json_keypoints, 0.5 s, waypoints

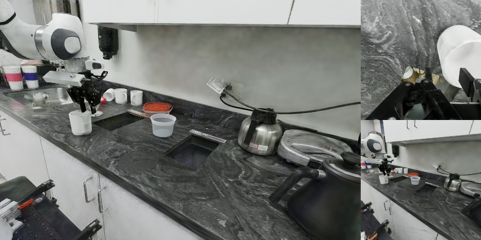R 415 216 105, 14 6 -99, -35 94 1, 42. Camera 11 -469 369, 80 47 -36, 54 -84 8
{"arm": {"points": [397.9, 209.1, 223.8, 426.0, 187.2, 105.1, 404.3, 245.7, 105.5]}}

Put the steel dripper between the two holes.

{"arm": {"points": [451.0, 233.8, 269.0, 472.6, 236.0, 147.0, 459.9, 295.1, 161.6]}}
